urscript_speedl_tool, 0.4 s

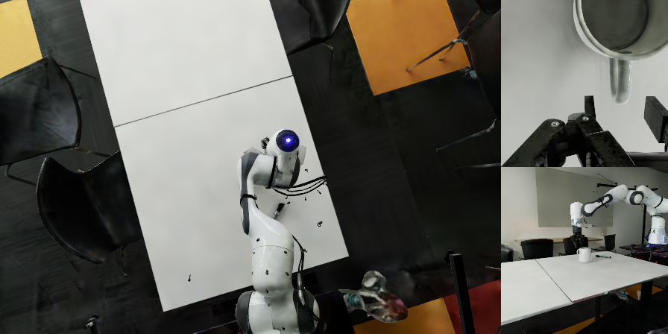R 73 1447 152, -9 99 -6, -53 0 85, 47. Camera 1557, 0 100 8, 100 0 0

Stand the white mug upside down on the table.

speedl(in_tool([-0.007, 0.012, 0.034, 0.00, -0.04, -0.01]), a=5)
rq_move(151)
